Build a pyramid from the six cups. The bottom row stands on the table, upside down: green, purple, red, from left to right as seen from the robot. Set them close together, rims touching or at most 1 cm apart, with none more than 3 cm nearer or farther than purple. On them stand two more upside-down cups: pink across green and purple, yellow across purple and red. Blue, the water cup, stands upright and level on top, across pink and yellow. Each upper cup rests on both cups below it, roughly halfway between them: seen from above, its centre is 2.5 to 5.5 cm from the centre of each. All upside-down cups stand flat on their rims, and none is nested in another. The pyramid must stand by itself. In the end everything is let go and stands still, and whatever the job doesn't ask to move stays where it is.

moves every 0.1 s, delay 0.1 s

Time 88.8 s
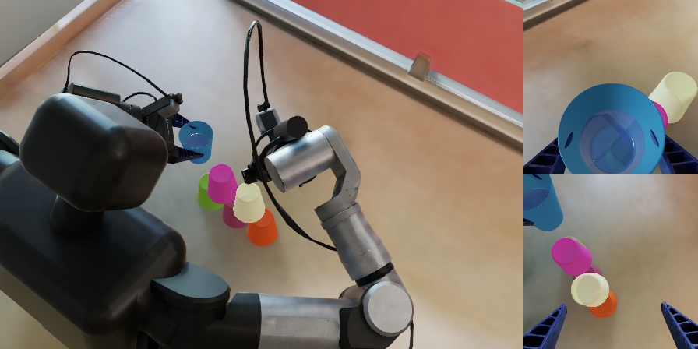C559 R506753405478582553593500538090e543712313 L467767430583554514517499401073e359759396

R521493493504500502500e501501478 L523489482501505500500
R525493493504501502500e500502476 L526489479500506499500
R520494494504502502500 L524494480500506499500
R516494495504502502500 L520499483500506500500
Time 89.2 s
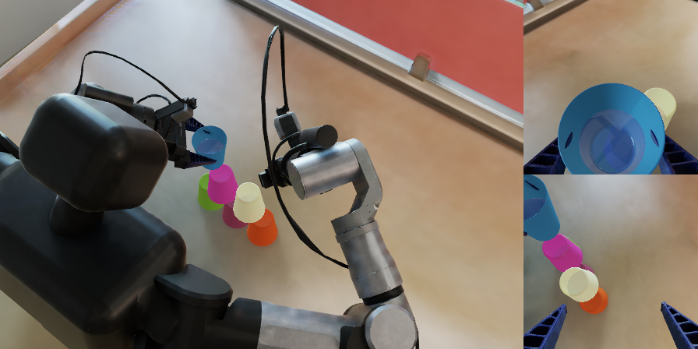C559 R513750403477579556592500538090e544712306 L474763423584554509511499401073e365759401

R514495495504501502500 L517500485500506500500
R512496496504501502500 L513500489500506500500
R510497497504501502500 L511501490500506500500
R507498498504501502500 L509500492500506500500
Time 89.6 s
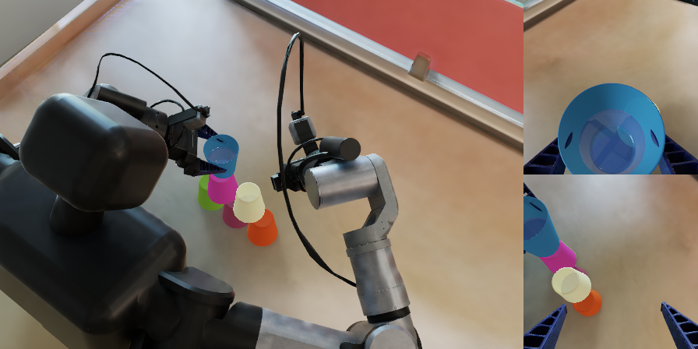C559 R519748402475574562593500537090e543711298 L481764417584554501501499400073e371760403

R507498498504501502500 L509500493500506499500
R506498497504500502500 L507499495501505499500e507500502
R505498497504500502500 L505500495500505500500
R506498498504501502500 L505500495500505500500
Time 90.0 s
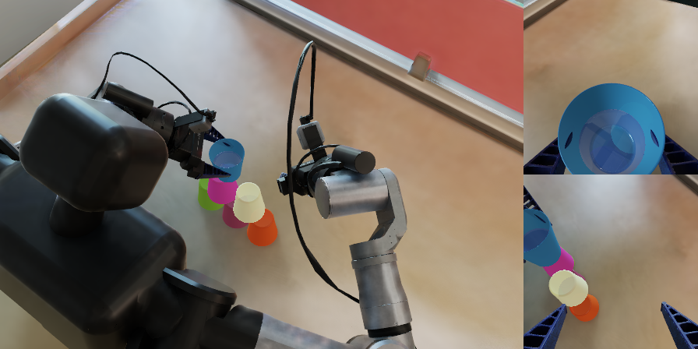C559 R522747401474570566593500537090e542712293 L484764414584554494493500400073e374759405

R506498498503501502500 L505500498500504500500
R504499498 L504500498
R502499499 L504499498
L504500497
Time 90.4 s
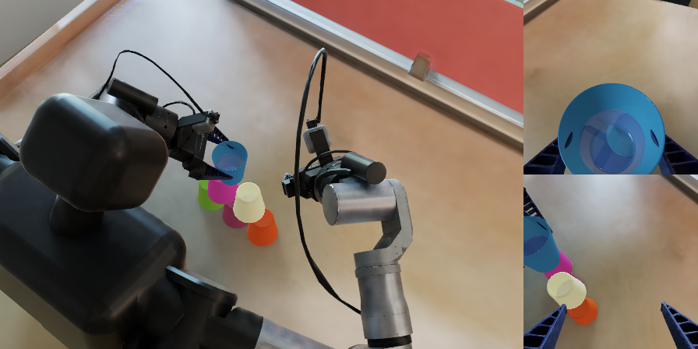C559 R524747400473567569593501536090e541713290 L486764413584554490488499401073e375759406

L504499497
L503499498
hold
hold
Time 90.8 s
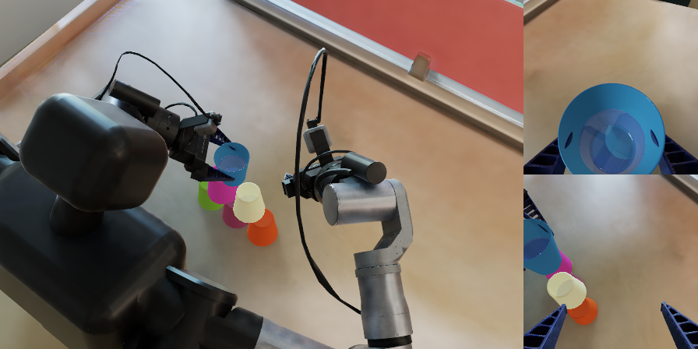C559 R524747400473567569593501536090e541713290 L487764412584554490488499401073e376759406

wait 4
L500504500
L500507500
L499509500
L500508499
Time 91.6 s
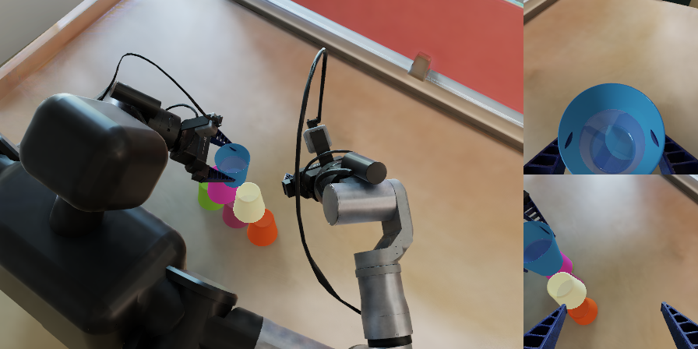C559 R524747400473567569593501536090e541713290 L487766412584554490488500401073e376759405

L500507499
L500506499
L500504500
L500505500
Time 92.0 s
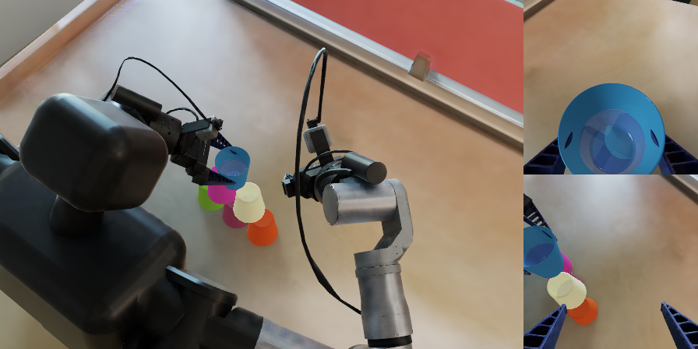C559 R524747400473567569593501536090e541713290 L487768412584554490488500401073e375760404

L500506500
L499507500
L499504500
hold
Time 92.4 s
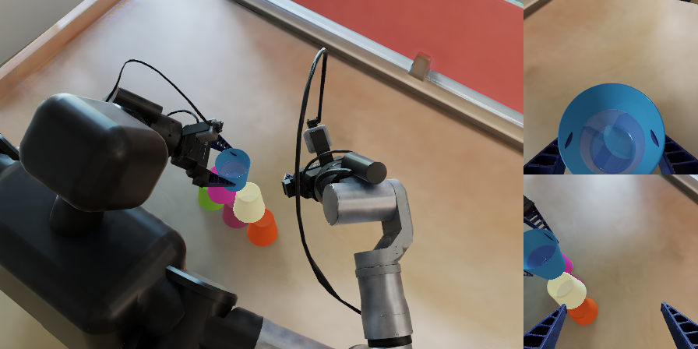C559 R524747400473567569593501536090e541713290 L487770412584554490488500401073e374761403

hold
hold
L500500500500500500531
L500500500500500500531
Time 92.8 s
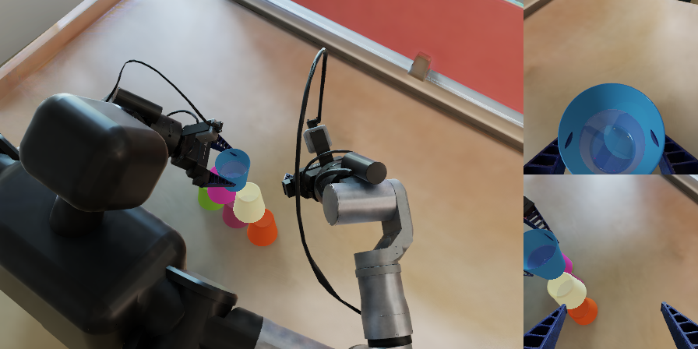C559 R524747400473567569593501536090e541713290 L487770412584554490488500401078e374761403

L500500500500500500521
hold
L494493501
L488486501
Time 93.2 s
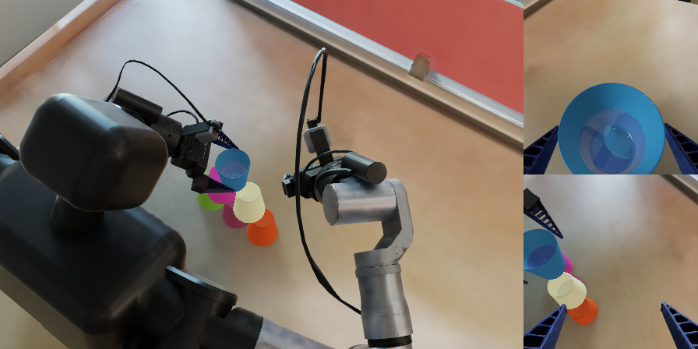C559 R524747400473567569593501536090e541713290 L487770412584554490488499401102e374760403

L476473504
L468464504
L472467506
L479475504
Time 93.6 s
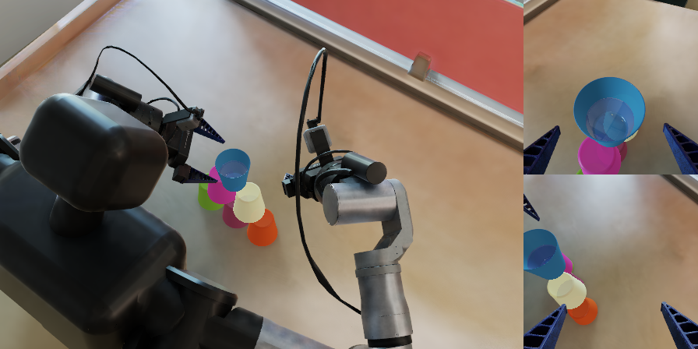C559 R524747400473567569593501536090e541713290 L477759413584554489488499401102e369757406

L489487502
L496495502
L499500500
hold
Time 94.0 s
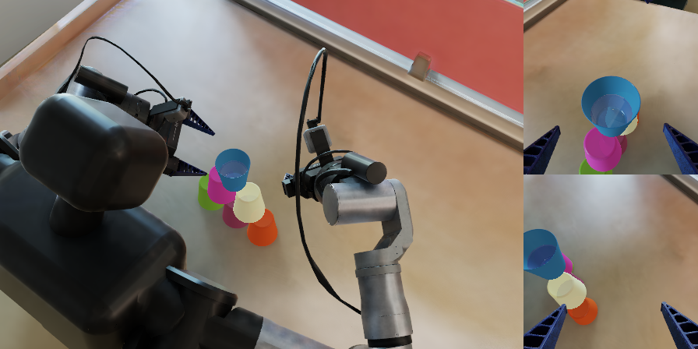C559 R524747400473567569593501536090e541713290 L473754413584553490488499401102e366755408

hold
hold
hold
hold
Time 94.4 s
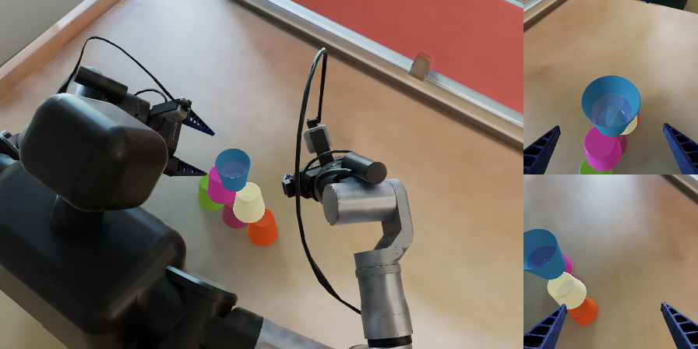C559 R524747400473567569593501536090e541713290 L473754413584553490488499401102e366755408

hold
hold
hold
hold
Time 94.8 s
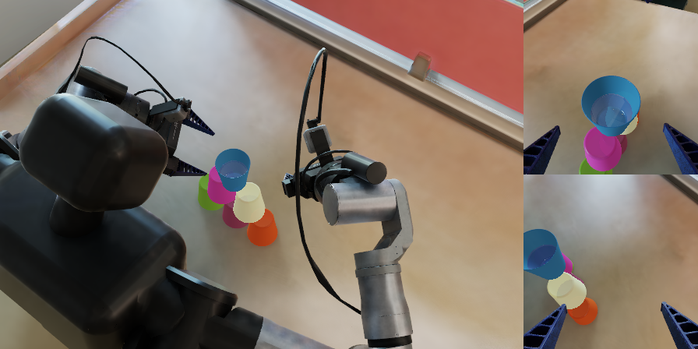C559 R524747400473567569593501536090e541713290 L473754413584553490488499401102e366755408

hold
hold
hold
hold
